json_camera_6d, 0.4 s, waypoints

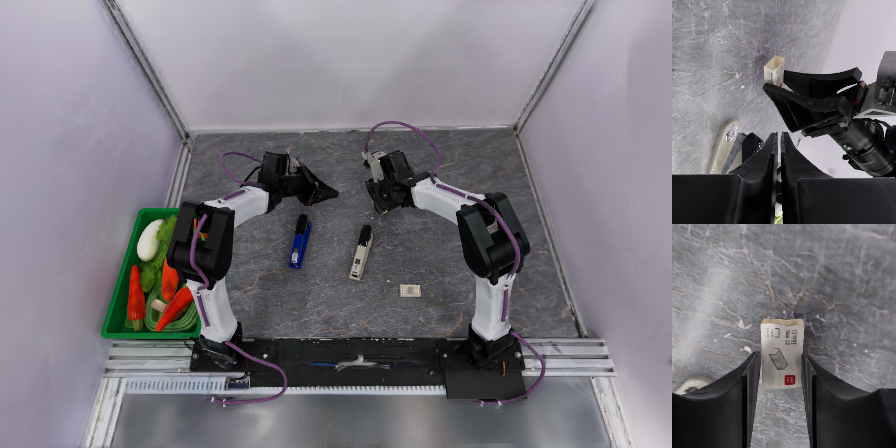R 133 -61 1083, -27 -4 96, 86 -47 22, 31. L -10 -90 1022, 77 -15 63, 40 -65 -64, 0. Camera 963, -3 -49 -87
{"right": {"position": [0.133, -0.061, 1.083], "rotation": [-0.439, -0.884, -0.162, 0.856, -0.466, 0.223], "gripper": 0.031}, "left": {"position": [-0.010, -0.090, 1.022], "rotation": [-0.502, -0.746, 0.438, 0.403, -0.650, -0.644], "gripper": 0.000}}

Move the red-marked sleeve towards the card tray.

{"right": {"position": [0.133, -0.049, 1.098], "rotation": [-0.453, -0.883, -0.122, 0.852, -0.469, 0.234], "gripper": 0.029}, "left": {"position": [-0.010, -0.090, 1.022], "rotation": [-0.502, -0.745, 0.440, 0.402, -0.651, -0.644], "gripper": 0.000}}
